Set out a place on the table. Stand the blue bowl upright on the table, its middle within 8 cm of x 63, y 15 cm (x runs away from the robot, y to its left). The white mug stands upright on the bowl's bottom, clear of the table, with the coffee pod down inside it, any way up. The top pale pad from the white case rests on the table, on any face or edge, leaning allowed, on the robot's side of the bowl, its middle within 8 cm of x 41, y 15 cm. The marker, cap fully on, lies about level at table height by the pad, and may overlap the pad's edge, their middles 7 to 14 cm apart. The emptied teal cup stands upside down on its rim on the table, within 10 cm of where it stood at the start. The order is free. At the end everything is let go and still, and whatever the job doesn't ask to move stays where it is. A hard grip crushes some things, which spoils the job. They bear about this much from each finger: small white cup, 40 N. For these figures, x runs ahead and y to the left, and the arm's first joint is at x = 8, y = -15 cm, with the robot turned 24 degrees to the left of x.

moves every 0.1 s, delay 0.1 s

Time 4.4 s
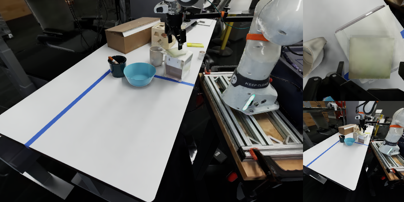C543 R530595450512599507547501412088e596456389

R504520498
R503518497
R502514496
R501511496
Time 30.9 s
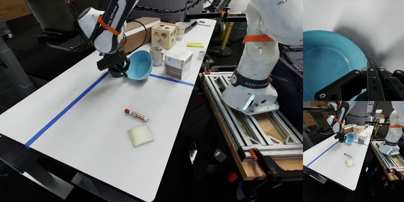C543 R466627432535592518408538488000e528491383

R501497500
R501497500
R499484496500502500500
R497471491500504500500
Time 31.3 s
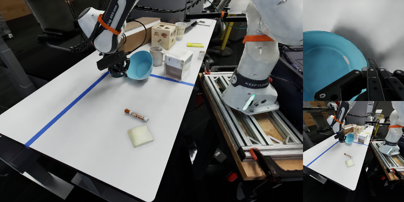C543 R465626432535592518408537488000e528490383

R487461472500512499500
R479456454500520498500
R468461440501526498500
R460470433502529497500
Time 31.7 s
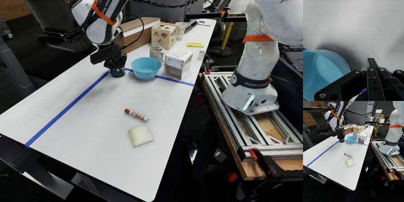C543 R461617425535593512407535497000e530487382

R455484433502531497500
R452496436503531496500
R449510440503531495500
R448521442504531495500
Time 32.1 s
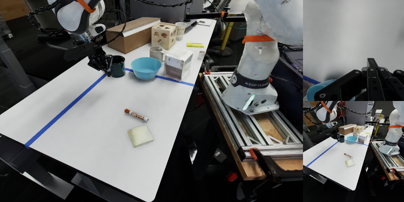C543 R449609404536593499409535523000e528490379

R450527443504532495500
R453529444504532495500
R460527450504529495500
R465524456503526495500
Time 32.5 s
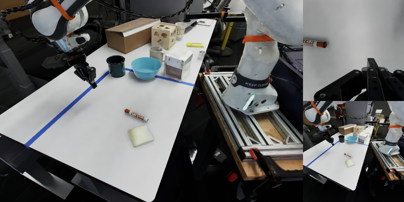C543 R436614386535593487421536550000e521502377

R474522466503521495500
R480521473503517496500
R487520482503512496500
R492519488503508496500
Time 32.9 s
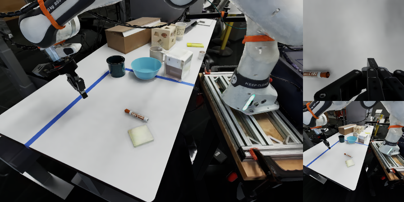C543 R428618377532593480433537565000e517512376

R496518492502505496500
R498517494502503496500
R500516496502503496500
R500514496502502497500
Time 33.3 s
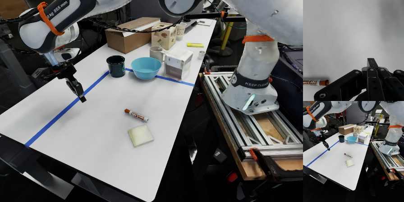C543 R427622375532593480436537567000e516516376

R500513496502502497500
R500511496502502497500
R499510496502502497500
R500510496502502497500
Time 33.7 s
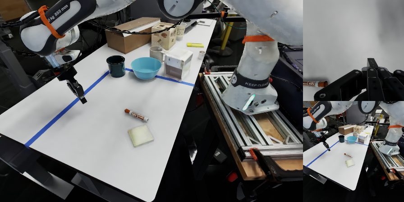C543 R427624375533592480436537567000e516517376

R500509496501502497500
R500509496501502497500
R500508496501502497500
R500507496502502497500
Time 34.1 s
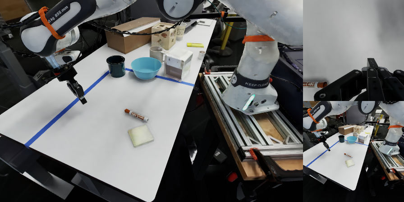C543 R427624375533592480436537567000e516518376

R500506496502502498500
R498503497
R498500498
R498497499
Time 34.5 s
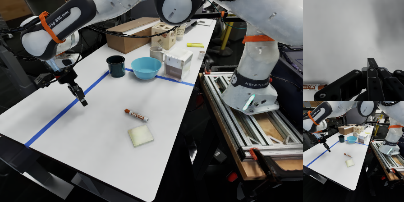C543 R427627374534592480438538569000e515521376

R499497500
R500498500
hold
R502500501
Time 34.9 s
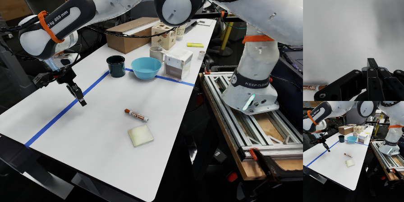C543 R426626374534592480438538569000e515521376

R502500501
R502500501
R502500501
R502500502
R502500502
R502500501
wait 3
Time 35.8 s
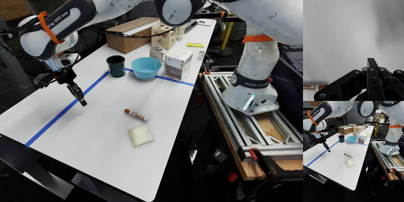C543 R427626374534592481438537569000e515521376

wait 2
R508491511
R517484522
R533479542498500501500
R546476556497499502500
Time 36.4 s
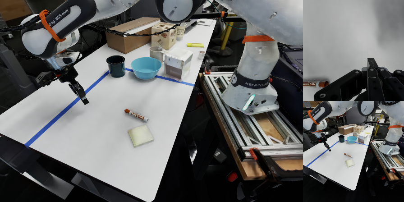C543 R429625378535592481439537570000e516517376

R556476565497499502500
R563477568496499502500
R565478567496498502500
R565480565496498502500
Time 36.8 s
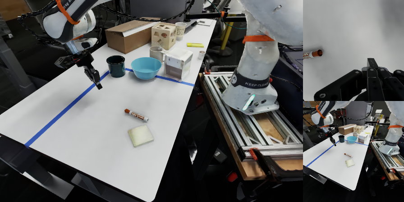C543 R442619398534592480440538570000e521502381

R562480564497498503514
R559480564497497503500
R555481566497497504521
R552482568498497504512
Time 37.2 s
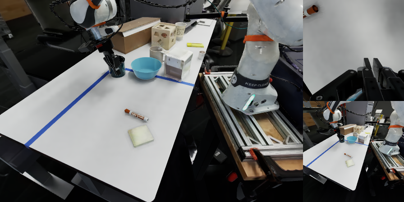C543 R461614420534591477440540570013e529490387

R542486574498497505523
R534491578499497505515
R518499582499497504513
R506507584500497504506
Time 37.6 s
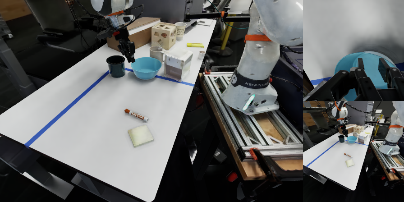C543 R475609442531592475440540569034e534485396

R495511575500496503500
R490515566500496502500
R488515542500495500500
R487513523499496499500
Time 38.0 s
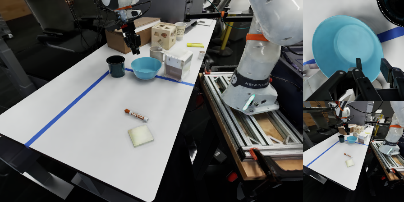C543 R478610463527593475438536570037e534489404

R487509509499496499500
R488505504498496499500
R490503503498497500500
R492503503498497500500
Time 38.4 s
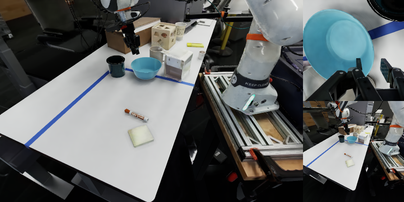C543 R477612466528593476438537569037e532493406

R493503504
R494502505
R496500504
R497499503
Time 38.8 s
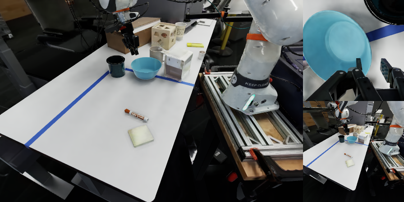C543 R475613467529592475436538567037e531495408

R499498501
hold
hold
R502500499
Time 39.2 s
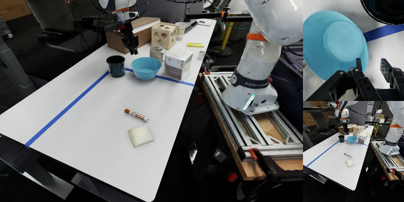C543 R475613467529593475436538567037e531496408

R502500499
R502500499
R502500499
R502500499
R501500498
R501500498
R503505497
R504509497
R506517496
R506523496
R504522498
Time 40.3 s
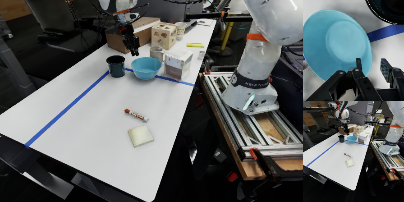C543 R477615466530592474437539566037e531496408

R503522499
R501520500
R500518501
R499516501
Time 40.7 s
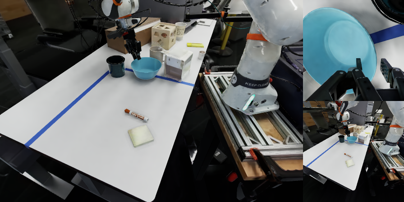C543 R479620465531592474437540566037e531496408

R498513502
R497512502
R497512501502500503500
R497513501502500503500
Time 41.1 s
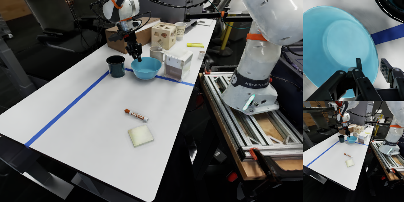C543 R480623464531592474437540566037e530497408

R497512501
R497510501
R496508502
R495506502
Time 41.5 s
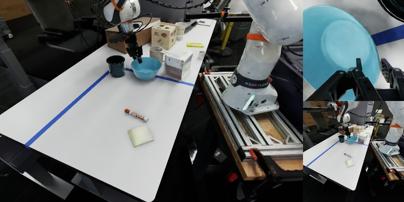C543 R481625464531592475437540567037e530497408

R495505502501501502463
R495505502501501502463
R495505502501501502466
R495505502501501502476
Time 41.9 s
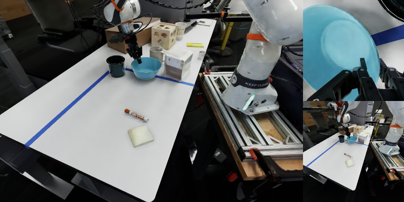C543 R480625464531592475437539567020e530497408

R496503501501500502485
R498502501500500501495
hold
hold
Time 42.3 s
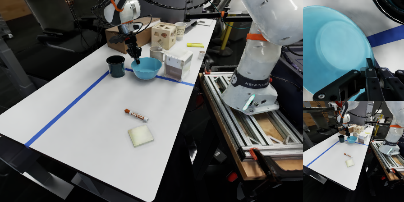C543 R480626464529592475436538567004e530498408

hold
hold
hold
hold
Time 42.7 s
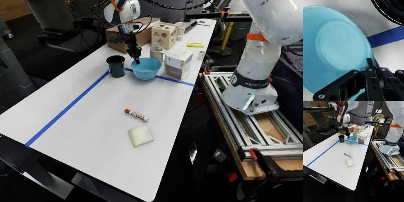C543 R479626464529592475436538567004e530498408

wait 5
R498486496
R496472491
R488460471500502500496
R481450451500504500496
R477450430499507499496
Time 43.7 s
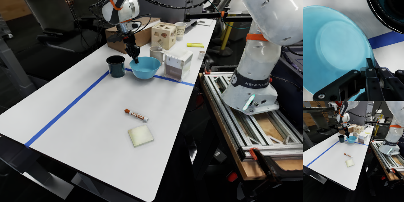C543 R476623462528593477435536567004e530496406

R477454418498508498496
R479462413497510498496
R480469413497511498496
R479474415497513498496
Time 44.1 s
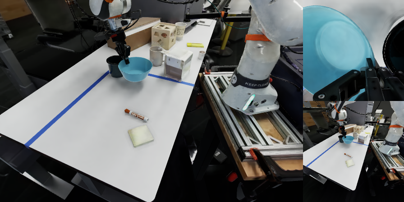C543 R465614441526594476438535571004e531490396

R477478417498514498496
R473484420498515498496
R470491422498516499496
R466499426499516499496
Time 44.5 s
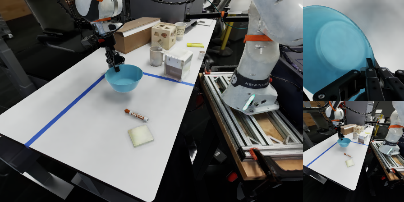C543 R456612417524593472447537577004e531487388

R462504429499516499496
R460510433500516499496
R457513435500515499496
R460514444500513499496
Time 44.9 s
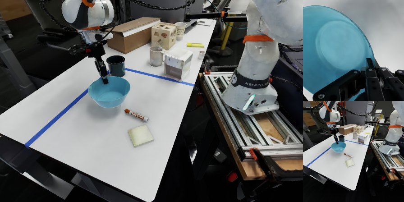C543 R446615395519593468458537583004e529489382

R463512452500511499496
R470510465499509499496
R475507474499507499496
R481505483499506499496
